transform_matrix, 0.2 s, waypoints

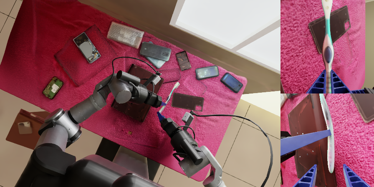R 268 -46 76, 41 58 -70, -18 -70 -69, 43. L 324 -38 64, 14 -75 -65, -9 -66 74, 9. Camera 276 60 1075, 4 3 -100, 42 -91 -1
right matrix: 0.893 -0.177 0.414 0.268 -0.408 -0.703 0.582 -0.046 0.188 -0.689 -0.700 0.076; gripper: 0.043
left matrix: 0.986 -0.094 0.139 0.324 0.043 -0.660 -0.750 -0.038 0.163 0.745 -0.647 0.064; gripper: 0.009

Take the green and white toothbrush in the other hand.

right matrix: 0.886 -0.217 0.410 0.267 -0.434 -0.700 0.566 -0.061 0.164 -0.680 -0.715 0.088; gripper: 0.045
left matrix: 0.985 -0.109 0.137 0.325 0.030 -0.664 -0.747 -0.033 0.172 0.740 -0.650 0.064; gripper: 0.000
